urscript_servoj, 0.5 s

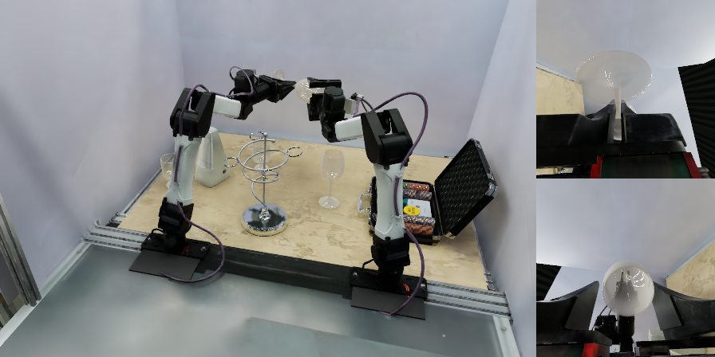R joints 32 107 77 38 17 85, 505 -6 328, 96 26 12, 13 -2 -99, 88. L joints -13 114 88 34 22 -90, 555 72 328, 81 -58 11, -13 2 99, 10. Camera -829 -173 859, 81 19 -55, 23 -97 0
servoj([0.5602, 1.8707, 1.3419, 0.6654, 0.2957, 1.4768]) # right
rq_move(0) # right
servoj([-0.2293, 1.9968, 1.5324, 0.5888, 0.3849, -1.5672]) # left
rq_move(225) # left

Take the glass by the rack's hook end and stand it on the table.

servoj([0.5515, 1.9113, 1.3858, 0.6706, 0.2802, 1.4933]) # right
servoj([-0.2293, 1.9968, 1.5323, 0.5899, 0.3828, -1.5671]) # left
rq_move(255) # left
